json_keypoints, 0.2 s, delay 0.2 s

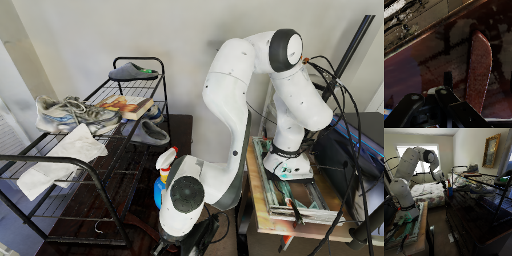R 463 427 38, 22 -12 -97, 45 89 -1, 57. Camera 352 679 682, 9 -80 -59, -99 -11 0
{"arm": {"points": [435.5, 441.0, 154.1, 445.4, 392.5, 38.2, 479.6, 461.1, 37.8]}}

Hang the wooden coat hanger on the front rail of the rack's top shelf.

{"arm": {"points": [442.6, 438.3, 137.6, 452.3, 389.7, 21.7, 487.0, 458.4, 21.4]}}
